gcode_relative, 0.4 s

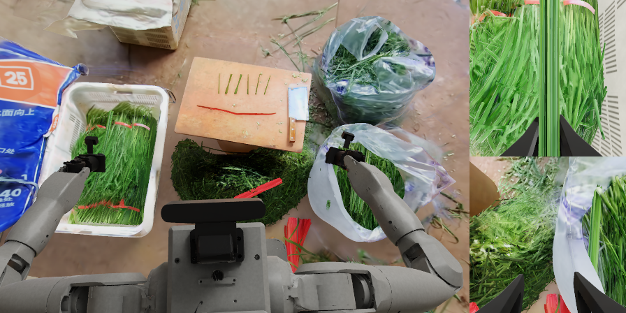R 492 -459 18, 43 8 -90, -27 -94 -21, 44. L 522 494 34, 49 -8 -87, -12 -99 3, 17. Camera 40 -33 1367, 33 -1 -94, -5 -100 0

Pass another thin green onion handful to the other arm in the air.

T1 G91 G1 X-1.4 Y-30.6 Z-31.1 A-4.5 B1.0 C-1.4 S44.4
T2 G91 G1 X7.3 Y41.6 Z-42.2 A1.0 B-0.2 C0.1 S11.6
